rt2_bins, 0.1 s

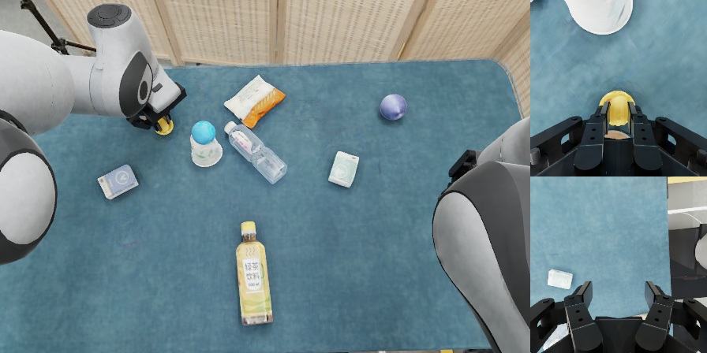R 332 -252 317, -1 0 -100, -100 3 1, 60. L 611 278 42, -1 0 -100, -80 60 0, 20. Camera 166 -6 836, 38 3 -93, 8 -100 0

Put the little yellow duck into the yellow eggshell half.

0 128 128 128 128 128 128 75 128 128 128 128 128 128 255
